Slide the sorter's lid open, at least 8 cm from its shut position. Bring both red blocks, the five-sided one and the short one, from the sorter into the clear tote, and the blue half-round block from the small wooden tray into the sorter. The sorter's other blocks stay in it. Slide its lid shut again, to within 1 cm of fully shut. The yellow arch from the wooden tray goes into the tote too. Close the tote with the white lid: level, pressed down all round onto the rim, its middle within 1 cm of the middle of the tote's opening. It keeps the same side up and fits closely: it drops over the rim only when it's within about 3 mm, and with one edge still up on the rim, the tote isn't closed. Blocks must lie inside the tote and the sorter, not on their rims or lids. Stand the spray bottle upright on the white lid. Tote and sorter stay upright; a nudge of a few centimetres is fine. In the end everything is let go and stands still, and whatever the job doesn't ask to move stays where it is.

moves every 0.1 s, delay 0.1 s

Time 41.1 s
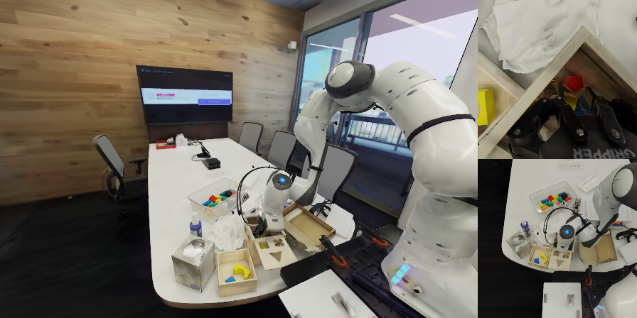C520 R525651407484595528560486579041e590493398

R499512506503499500500
R500510505
R500508505
R500506505
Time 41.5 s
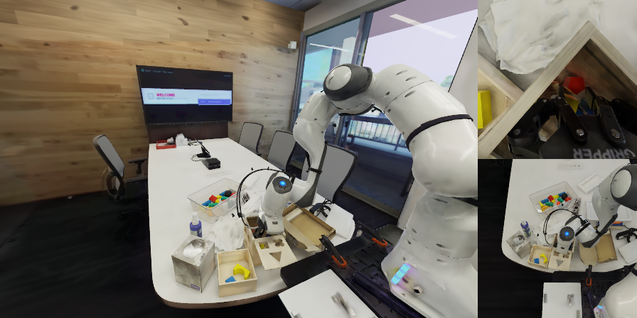C520 R525652407483594529560486579041e590495399

R499506506503500501500
R498506507503501503500
R498506506503501503500
R499505505502501502500
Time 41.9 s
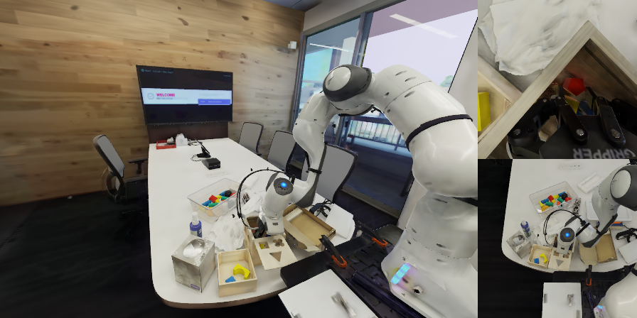C520 R525653408482593531560486579041e590495399

R499504505
R499503504
R499503504
R499502504
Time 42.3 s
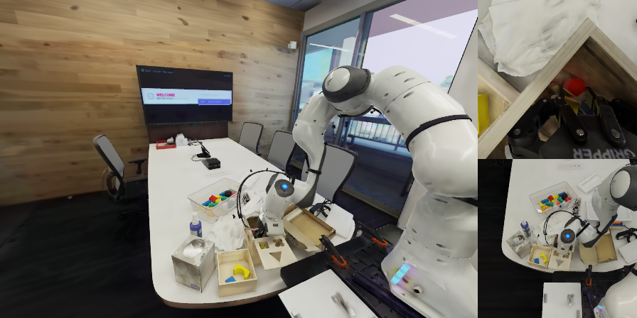C520 R524654408481593532561486578041e590496399

R499502503
R500502502
R500502501
R501502501
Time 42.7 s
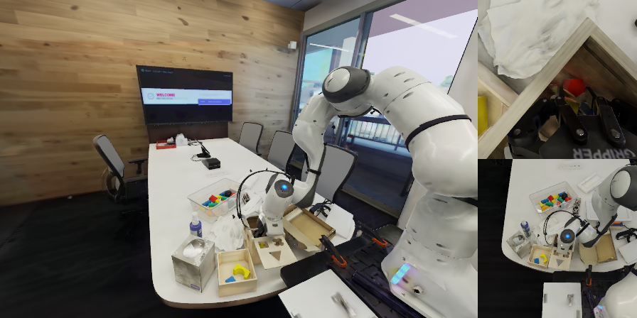C520 R524654409481593533561485578041e590497399

hold
hold
hold
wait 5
R501501499500500500482
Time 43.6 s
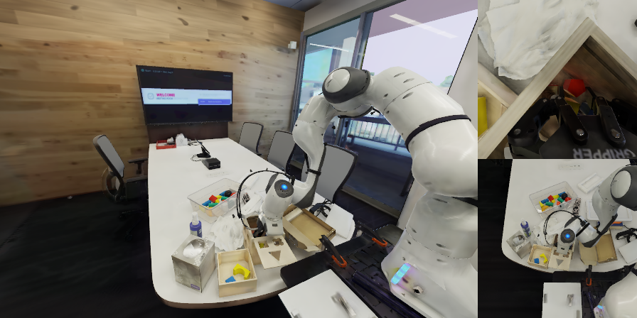C520 R524654409480593532561486578041e590497400

R501501499500500500482
R501501499500500500485
R500500499500499500490
R500500499500500500490
